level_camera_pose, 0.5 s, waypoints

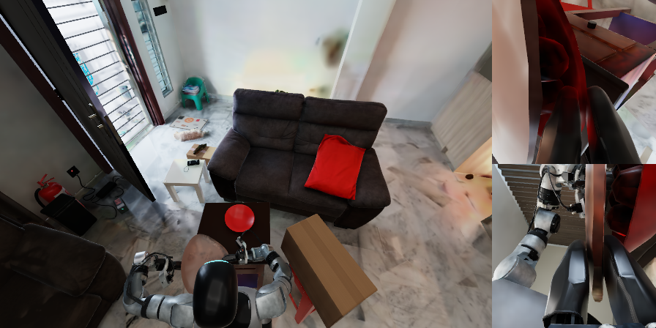R -120 944 319, -98 -12 -16, -14 99 10, 11. L -308 979 303, 71 69 16, -68 72 -14, 7. Camera 1808, -1 71 70, 100 2 0
R470736330402488484486599510011 L423745326571569516432572486007

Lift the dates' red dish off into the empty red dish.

R468737330402488484485597517000 L420742326569570519431571490000
